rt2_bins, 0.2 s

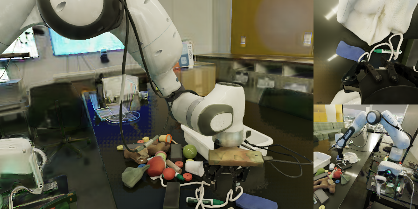R 667 12 54, 0 0 -100, -84 54 0, 53. Camera 268 -431 528, 36 89 -30, 92 -39 -7

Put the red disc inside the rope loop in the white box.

0 127 129 132 128 128 127 103
